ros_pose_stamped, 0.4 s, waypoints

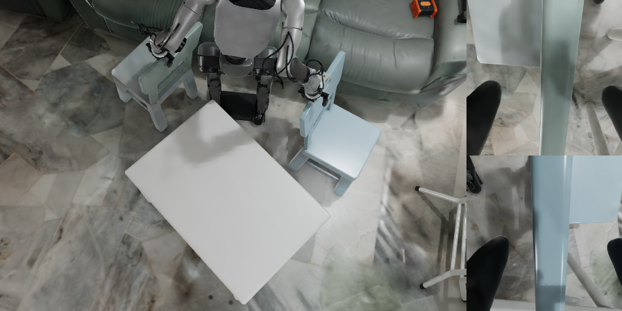R -119 -300 646, 13 -28 -95, -44 -88 20, 78. L -8 334 659, 21 8 -97, -56 -81 -19, 77. Camera -900 -3 2115, 33 0 -94, 10 -99 3
right_pose: {position: {x: -0.1194, y: -0.2997, z: 0.6463}, orientation: {x: 0.964, y: -0.214, z: 0.095, w: 0.126}}
right_gripper: {position: 0.0780}
left_pose: {position: {x: -0.0083, y: 0.3343, z: 0.6588}, orientation: {x: -0.947, y: 0.302, z: -0.090, w: 0.071}}
left_gripper: {position: 0.0774}

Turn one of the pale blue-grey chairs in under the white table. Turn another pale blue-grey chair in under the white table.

right_pose: {position: {x: -0.1148, y: -0.3058, z: 0.6213}, orientation: {x: 0.965, y: -0.210, z: 0.094, w: 0.126}}
right_gripper: {position: 0.0551}
left_pose: {position: {x: -0.0039, y: 0.3344, z: 0.6304}, orientation: {x: -0.947, y: 0.301, z: -0.091, w: 0.066}}
left_gripper: {position: 0.0550}
